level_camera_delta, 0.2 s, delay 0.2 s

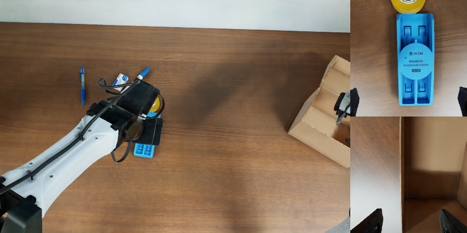R 458 655 248, -7 99 9, 55 -4 83, 54. L -81 716 276, 6 95 31, 99 -1 -15, 89. Camera 811, 2 91 40, 100 -2 0

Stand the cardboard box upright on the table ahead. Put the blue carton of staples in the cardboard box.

R493506497499500504499 L500500500500500500499
